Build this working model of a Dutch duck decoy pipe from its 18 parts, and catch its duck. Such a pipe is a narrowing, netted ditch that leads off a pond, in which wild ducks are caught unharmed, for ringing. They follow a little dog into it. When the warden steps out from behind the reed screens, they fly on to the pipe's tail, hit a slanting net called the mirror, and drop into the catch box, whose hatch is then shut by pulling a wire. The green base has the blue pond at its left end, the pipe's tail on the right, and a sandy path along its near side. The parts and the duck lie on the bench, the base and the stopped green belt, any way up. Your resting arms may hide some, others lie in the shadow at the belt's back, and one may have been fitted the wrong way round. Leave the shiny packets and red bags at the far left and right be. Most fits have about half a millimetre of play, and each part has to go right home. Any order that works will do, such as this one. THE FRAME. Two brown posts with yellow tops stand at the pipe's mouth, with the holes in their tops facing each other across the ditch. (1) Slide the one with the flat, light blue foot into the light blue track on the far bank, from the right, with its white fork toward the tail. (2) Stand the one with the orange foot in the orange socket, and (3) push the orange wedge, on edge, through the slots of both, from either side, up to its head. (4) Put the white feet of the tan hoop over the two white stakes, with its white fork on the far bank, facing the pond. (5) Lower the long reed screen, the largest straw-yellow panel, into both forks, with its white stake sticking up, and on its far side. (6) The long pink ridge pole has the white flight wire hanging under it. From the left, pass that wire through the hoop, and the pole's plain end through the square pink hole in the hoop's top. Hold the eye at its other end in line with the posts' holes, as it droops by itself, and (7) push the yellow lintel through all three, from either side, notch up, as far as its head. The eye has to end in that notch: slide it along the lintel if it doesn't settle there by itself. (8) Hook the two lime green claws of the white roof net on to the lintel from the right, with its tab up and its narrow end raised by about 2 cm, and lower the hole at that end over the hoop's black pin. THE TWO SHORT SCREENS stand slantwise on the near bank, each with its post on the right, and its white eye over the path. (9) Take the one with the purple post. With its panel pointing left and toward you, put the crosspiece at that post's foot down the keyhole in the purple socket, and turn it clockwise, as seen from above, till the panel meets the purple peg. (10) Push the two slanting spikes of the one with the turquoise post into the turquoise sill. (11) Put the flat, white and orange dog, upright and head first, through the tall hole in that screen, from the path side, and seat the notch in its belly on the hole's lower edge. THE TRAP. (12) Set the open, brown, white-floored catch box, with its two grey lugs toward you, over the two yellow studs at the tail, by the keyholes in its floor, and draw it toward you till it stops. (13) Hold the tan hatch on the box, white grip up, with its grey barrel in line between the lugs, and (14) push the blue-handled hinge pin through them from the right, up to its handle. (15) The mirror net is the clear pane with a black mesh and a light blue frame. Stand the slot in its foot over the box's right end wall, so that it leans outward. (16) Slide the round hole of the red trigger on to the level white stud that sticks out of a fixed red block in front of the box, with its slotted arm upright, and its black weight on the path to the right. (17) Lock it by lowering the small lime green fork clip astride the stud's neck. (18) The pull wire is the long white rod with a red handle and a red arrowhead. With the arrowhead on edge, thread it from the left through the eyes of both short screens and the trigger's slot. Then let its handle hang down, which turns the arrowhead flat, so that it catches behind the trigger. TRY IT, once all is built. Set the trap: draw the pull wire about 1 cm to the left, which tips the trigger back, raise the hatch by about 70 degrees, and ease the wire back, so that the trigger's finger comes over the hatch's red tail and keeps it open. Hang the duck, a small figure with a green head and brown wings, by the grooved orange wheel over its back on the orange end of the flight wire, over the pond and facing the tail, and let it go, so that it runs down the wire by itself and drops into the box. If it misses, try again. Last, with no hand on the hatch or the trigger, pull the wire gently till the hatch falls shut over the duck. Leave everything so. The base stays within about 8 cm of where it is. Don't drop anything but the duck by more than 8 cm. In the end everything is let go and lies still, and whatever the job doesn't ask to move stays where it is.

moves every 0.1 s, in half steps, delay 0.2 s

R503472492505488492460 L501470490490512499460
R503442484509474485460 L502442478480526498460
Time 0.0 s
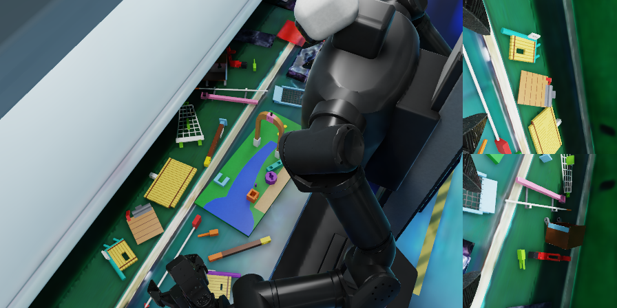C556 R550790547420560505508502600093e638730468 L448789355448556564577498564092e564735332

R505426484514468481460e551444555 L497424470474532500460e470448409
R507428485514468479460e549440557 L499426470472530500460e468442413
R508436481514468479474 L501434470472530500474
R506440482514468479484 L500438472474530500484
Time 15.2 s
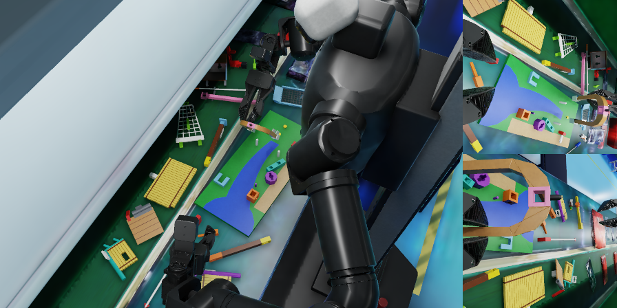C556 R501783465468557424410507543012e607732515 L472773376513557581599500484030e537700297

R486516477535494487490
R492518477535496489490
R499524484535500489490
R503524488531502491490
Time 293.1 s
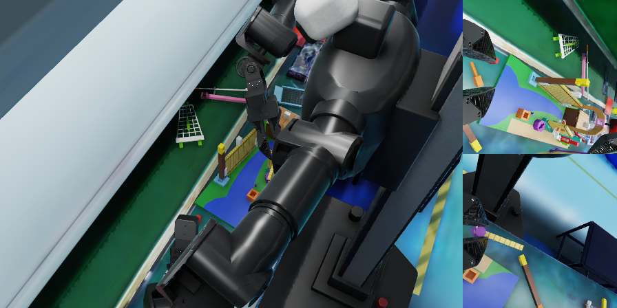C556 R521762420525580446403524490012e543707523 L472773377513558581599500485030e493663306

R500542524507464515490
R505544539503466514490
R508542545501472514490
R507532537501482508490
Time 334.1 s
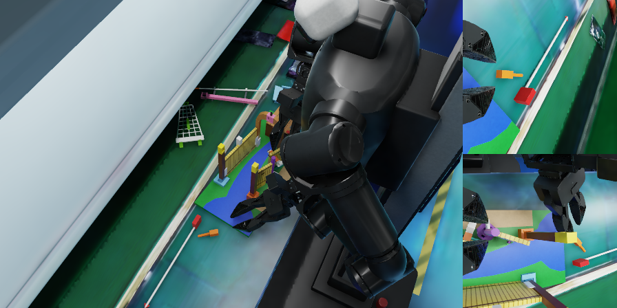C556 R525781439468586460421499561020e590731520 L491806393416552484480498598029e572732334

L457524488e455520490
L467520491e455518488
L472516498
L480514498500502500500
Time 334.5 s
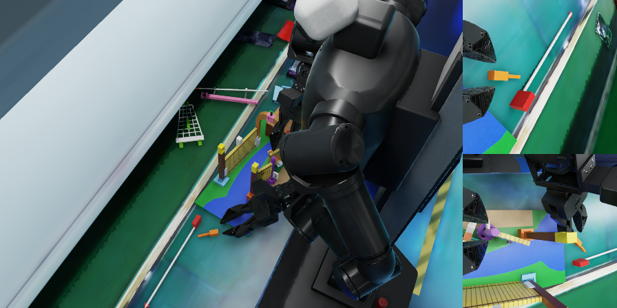C556 R525781439468586460421499561020e590731520 L483812391417553483480499598029e566735334

L482512496
L484510495
L488510497
L490510497e478508496
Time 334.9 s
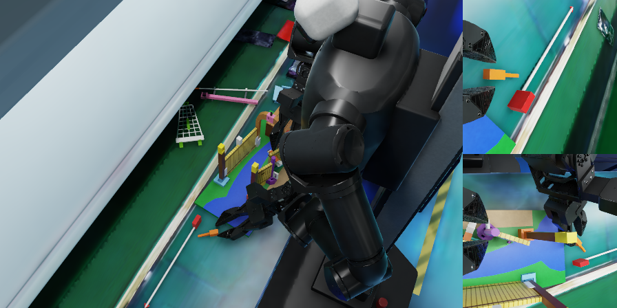C556 R525781439468586460421499561020e590731520 L479815391417553484481499598029e562737334

L490510499e476508496
L490508501
L494508499
L496504500
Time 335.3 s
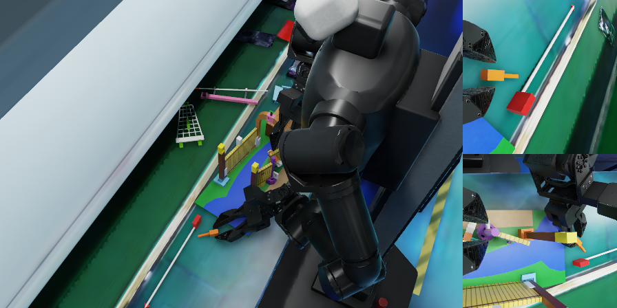C556 R525781439468586460421499561020e590731520 L478817390417553484480499598029e559738334

hold
L498500502500500500484
L498500502500500500484
L498500500500500500488
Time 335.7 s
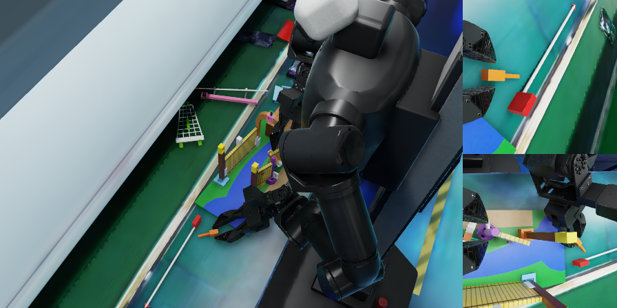C556 R525781439468586460421499561020e590731520 L477817390417553484481499598027e559738334

hold
hold
hold
hold
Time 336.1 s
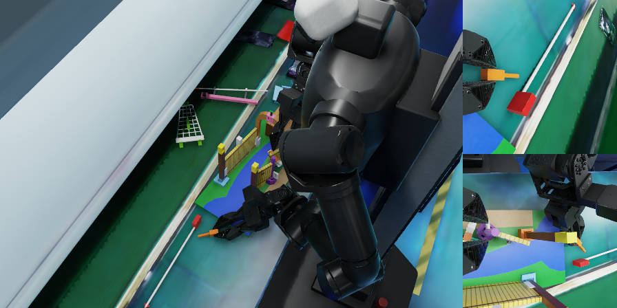C556 R525781439468586460421499561020e590731520 L477817390417553484481499598014e559738334

L500500500500500500491
L500500500500500500491
L500500500500500500493
L500498500500500500493
L500500500500500500493
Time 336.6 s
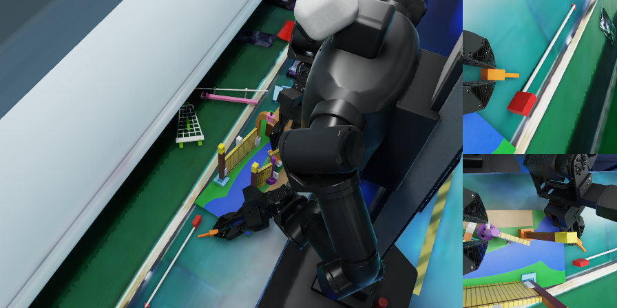C556 R525781439468586460421499561020e590731520 L477817390417553484481499598013e559738333

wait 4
L504474500498504500490
L508448503498508500490
L527446508498520500490
L545460512496532500490
L564478508494536497490
L570482506494536497490e503450444
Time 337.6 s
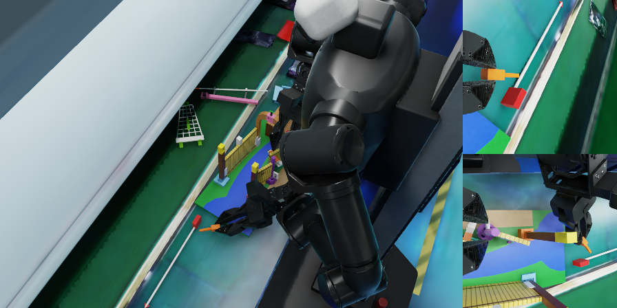C556 R525781439468586460421499561020e590731520 L480809391416553491490501600013e558734327

L576490507496536498490e506452454
L578496507498534498490
L556500503498522498490
L558506505498520498490
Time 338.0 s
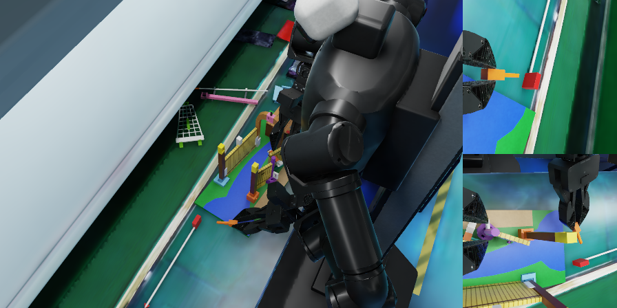C556 R525781439468586460421499561020e590731520 L493806393416553511515504599013e558725316

L565506514500524500490
L571510512500524500490
L567512518502522500490
L566516526502524500490
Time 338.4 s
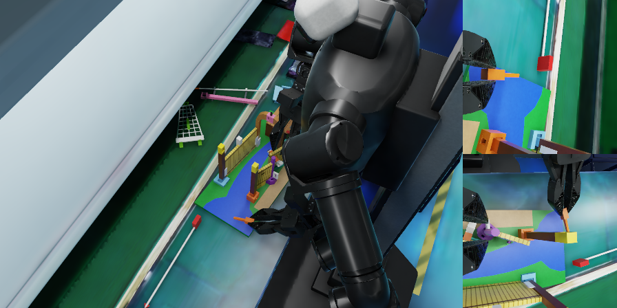C556 R525781439468586460421499561020e590731520 L505806395419553524531504595013e558720312

L564516526502522500490
L541510518502514498490e516498505
L526506522504510500490e515500507
L518506526504508502490
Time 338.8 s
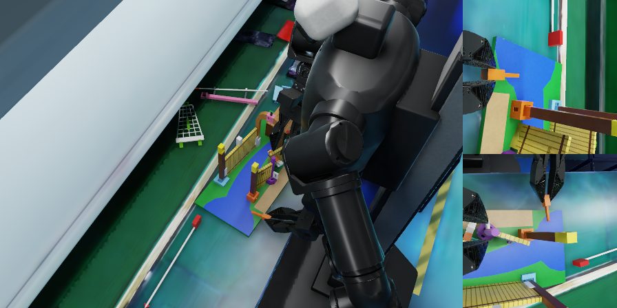C556 R525781439468586460421499561020e590731520 L517809400423552537545503589013e559720312

L518508528502510500490
L514504523502508500490
L512502519502506502490
L511502517502506500490
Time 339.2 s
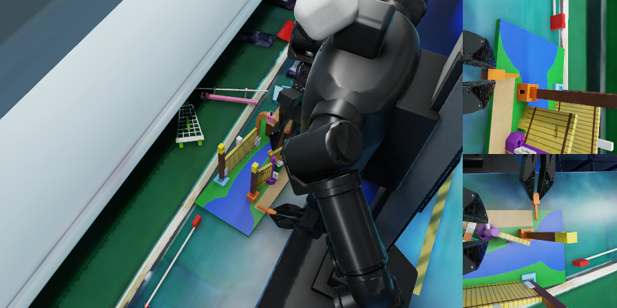C556 R525781439468586460421499561020e590731520 L521810404426551543551501586013e560721314

L509502515
L507502513502504500490
L507502513
L507502511502504500490
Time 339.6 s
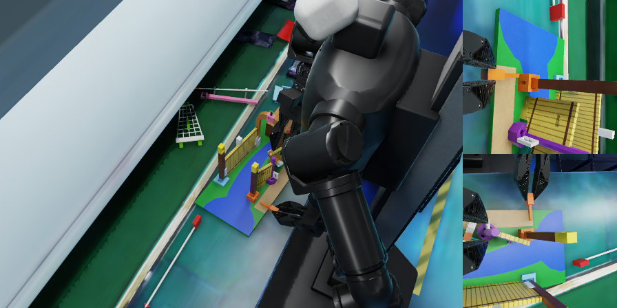C556 R525781439468586460421499561020e590731520 L523810407427551546554500584013e560722315

L507500513
L505500508
L504500504
hold
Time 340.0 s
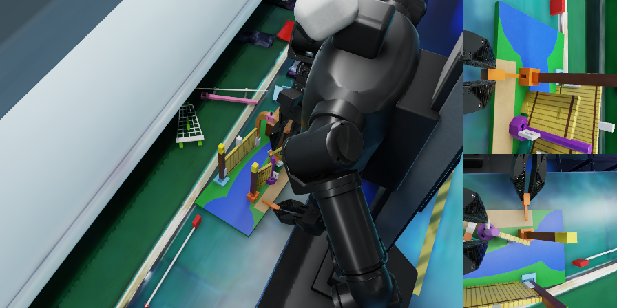C556 R525781439468586460421499561020e590731520 L524811409428550548555500583013e560723315

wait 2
L495502506500502502490
L491504507
L487506507
L492504503
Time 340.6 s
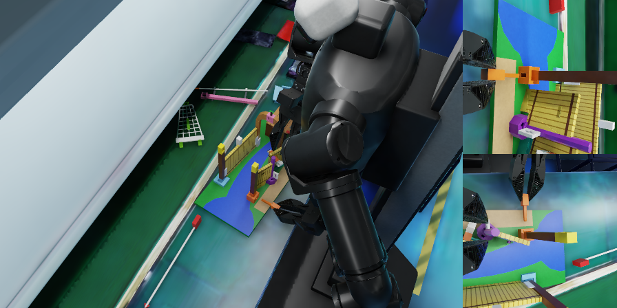C556 R525781439468586460421499561020e590731520 L523811410428550548556500583014e560723316

L492504501
L492504503
L490506505502500500490
L490504503
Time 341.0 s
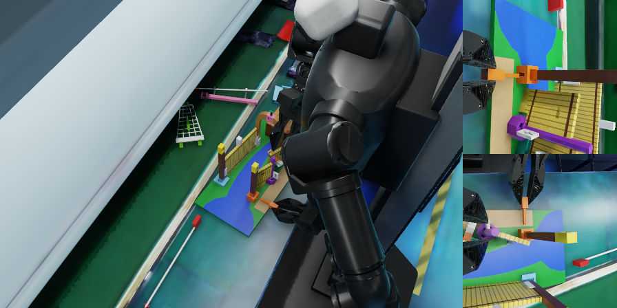C556 R525781439468586460421499561020e590731520 L522812410428550549556500583014e560724316

L492502501
L496500500
hold
hold
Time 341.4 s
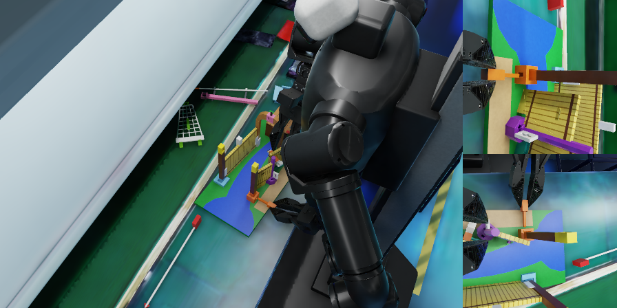C556 R525781439468586460421499561020e590731520 L521813411428549549556499583014e559725317

hold
L496500500500500502490
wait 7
L498502500
L496502502
L494502503
L491502507
L489500509
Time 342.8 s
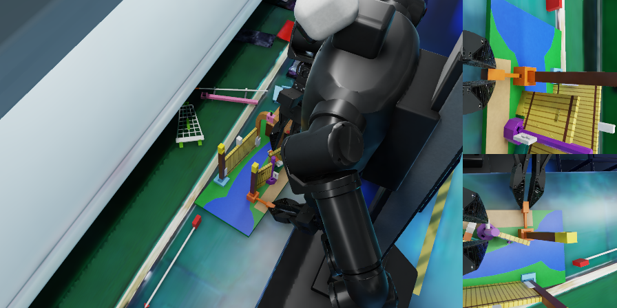C556 R525781439468586460421499561020e590731520 L520813411428548549556500583014e559725317

L487500509
L489500509
L489500507
L487500509
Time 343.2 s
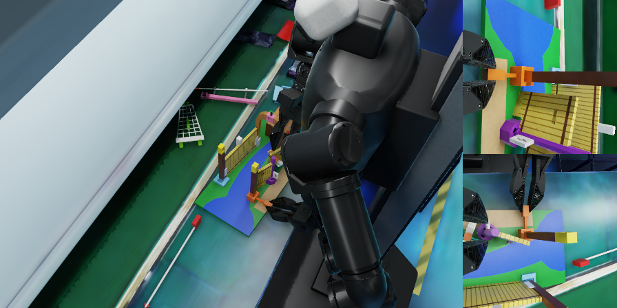C556 R525781439468586460421499561020e590731520 L518813412428548549556500583014e559726318

L487500509
L485498511
L485498511
L489500507
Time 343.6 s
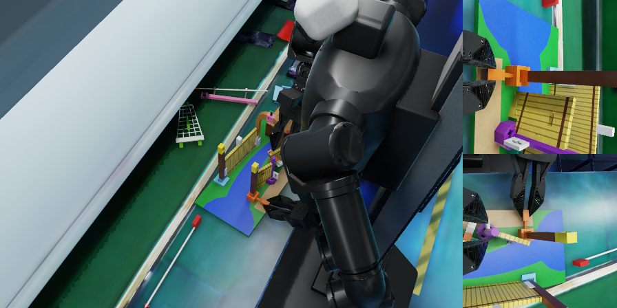C556 R525781439468586460421499561020e590731520 L516813414428549549556500583014e558727318

L492500505
L492500505
L491500507
L491500507
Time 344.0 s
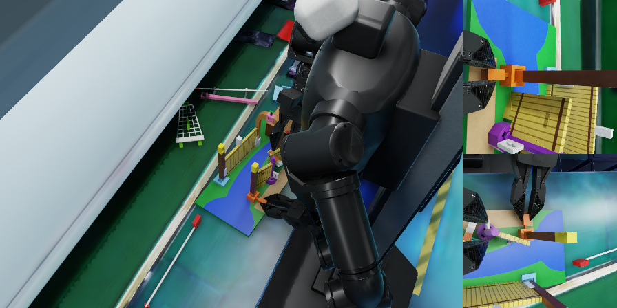C556 R525781439468586460421499561020e590731520 L514813415428548549556500583014e557727318

L489500507
L491500507
L496500504
L496500504
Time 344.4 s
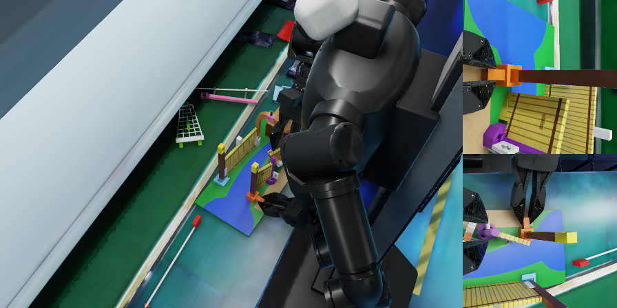C556 R525781439468586460421499561020e590731520 L512813416428549549556500583014e557728319

L496500504
L496500504
L496500504
L496500504
L496500504
L496500504
L496500504
L496500504
L496500504
L496500504
L496500504
L496500502500500500514
L498500500500500500509
L498498500500500500507
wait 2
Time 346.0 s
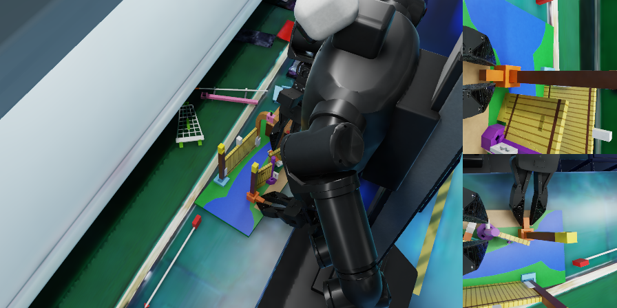C556 R525781439468586460421499561020e590731520 L512813416427548549556500583021e557728319

L504502498
L515494491
L523488484
L527486484
L519492492
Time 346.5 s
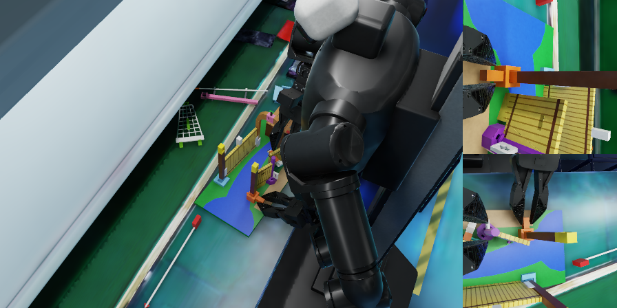C556 R525781439468586460421499561020e590731520 L513812415427548549556500583021e557727318

L515492493
L513490493
L515492493
L512492495
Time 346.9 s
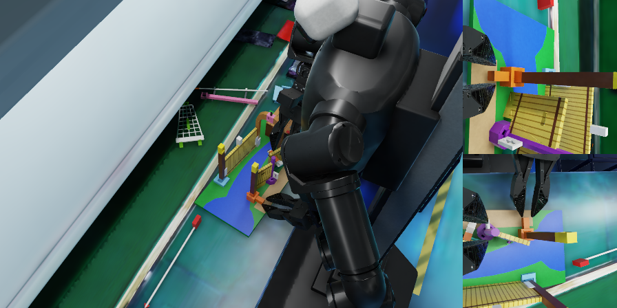C556 R525781439468586460421499561020e590731520 L516810413427549549556500583021e558725317

L510492495
L510492495
L512494495
L510494497
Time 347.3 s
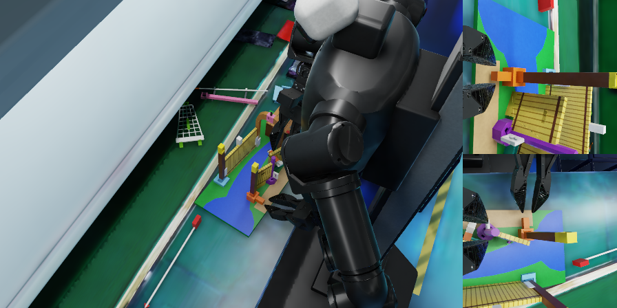C556 R525781439468586460421499561020e590731520 L518809412427549549556500583021e558724315

L506498499
L504498500
hold
hold
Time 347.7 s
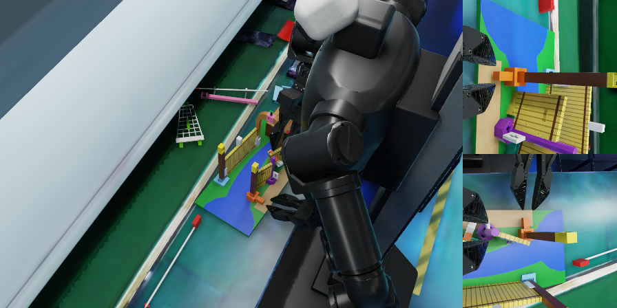C556 R525781439468586460421499561020e591731521 L519808412428549549556500583021e558723314

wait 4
R487476511493504507509 L491494487496510502514
R474450524489506513508 L482488476494520503514
R471442538491508515507 L473486467492524505511
R480462522493506509500e516448542 L480492478496514504500
R478466522493508507500e517444540 L480494476496514504500
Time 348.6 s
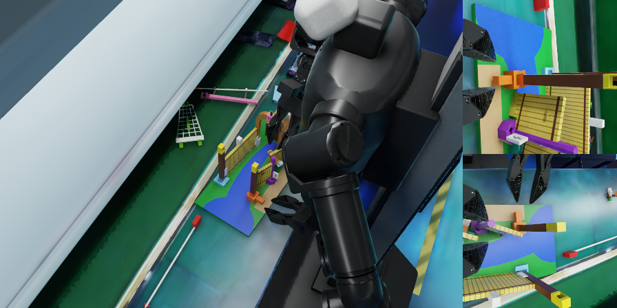C556 R522775442462582456423498564026e595725526 L517807409432549554563503577032e553720310

R465458531489512511500 L476492472494520503500
R456450540489514513500 L467490463492524505500
R477474528495510508500 L478494476494514503500
R473484534493512505500 L476496472493516505500
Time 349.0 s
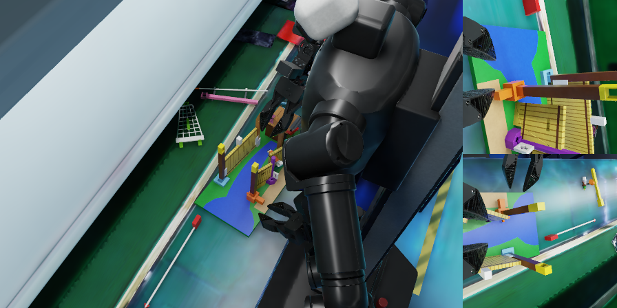C556 R515765446453575453428497569028e600713534 L513805403438550560573508568034e543714304

R464484547487518507500 L471494465493522505500
R459488561489522507500 L461494458491524507500e441456481
R470508562492522503500 L465494461491522507500e447458485
R474520566492522501500 L465496459491522507500
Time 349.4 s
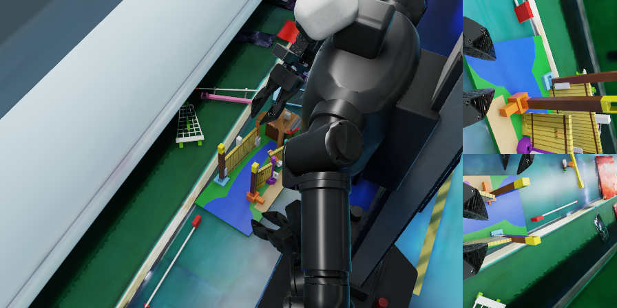C556 R508760454443568453435498576028e607704537 L509804397445551566581513557034e532707300

R476528572494522499500 L464498457491522509500
R488520547498514498500 L475500470493514505500
R492524543498512498500 L478500472493514505500
R487530553496516500500 L473498465491520507500
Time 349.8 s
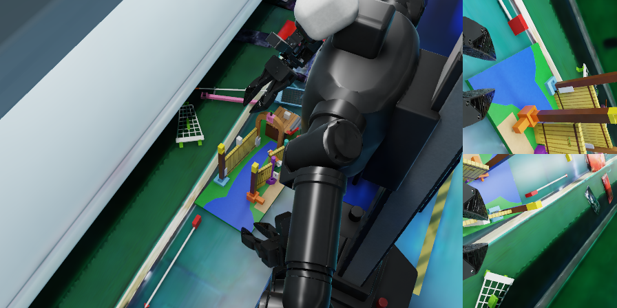C556 R503763466436564458447502585028e612696538 L502803389452552571587520544034e521699298

R488542569496520498500 L464500457489524509500
R494530544498514498500 L474502472493514505500
R498534542500514496500 L474502472493514505500
R496538550498516496500 L473500465492518505500
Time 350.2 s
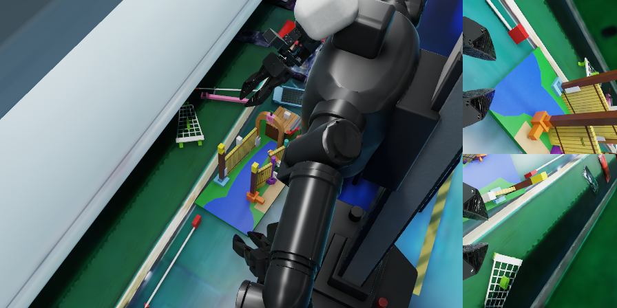C556 R500768476431563464456504590028e614693538 L497803383459554574591526532034e511693299

R497546562498518496500 L462500456489522509500
R498532540498512498500 L476500474493514505500
R501534538500512496500 L476502474492514505500
R498540550500516496500 L473500467491520507500
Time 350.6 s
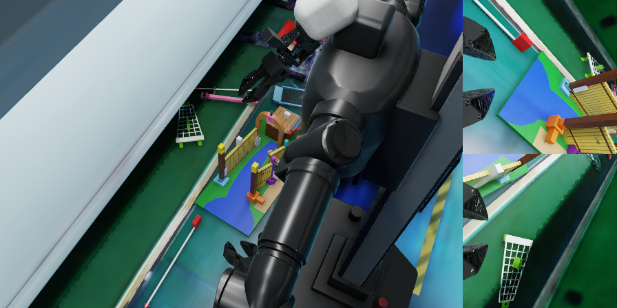C556 R498774486429564471466505594028e615694538 L492803377466556575593531519035e503688301

R499548560500520496500 L465500459489522509500
R501534538498514496500 L474502474491514507500
R503534536498514496500e509522489 L476500476493514507500
R500540548500518496500 L473500469491518507500
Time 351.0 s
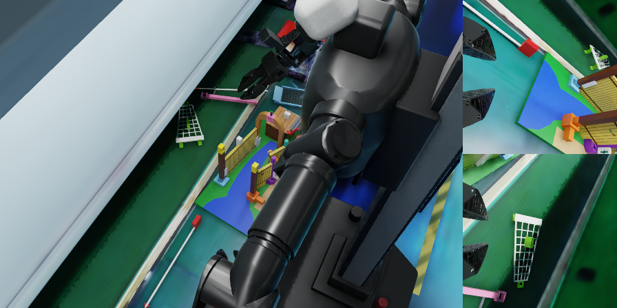C556 R498781496428566479476505597028e616696537 L488803371472559576593536506035e497684304

R501550560503522494500 L463500461489522509500
R501532538502514496500 L474498476493514507500
R501532538502516496500 L472500473491514507500
R502542548505524494500 L469500467489520509500
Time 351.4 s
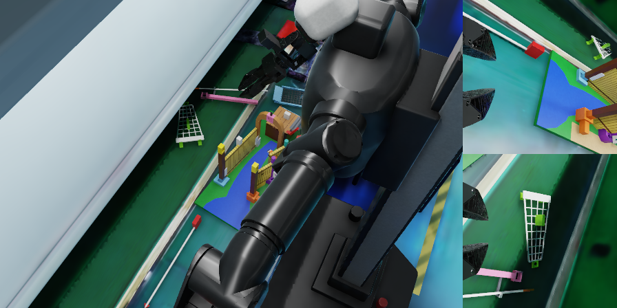C556 R498789505428568488488505599028e617701534 L483802365479562576591540493035e492681306

R504546551503526492500 L463500463489522511500
R502544544505528492500 L459498460487526511500
R500544550509532491500 L454498454485530513500
R500528524503520494500 L446496451483532515500
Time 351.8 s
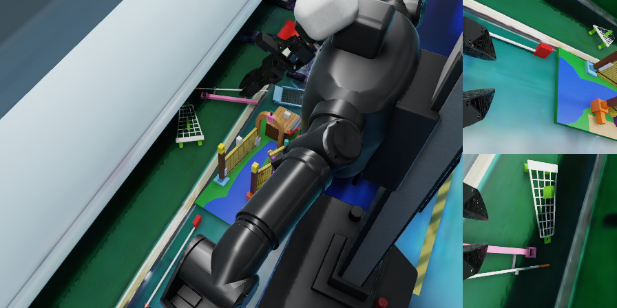C556 R498797515430571502505502600028e616707532 L479803358486566574587544477035e488678309

R498508504500506498500 L448496451483532515500e472482524
L450496455482532517500
L454498456483532515500
L458496458483532515500
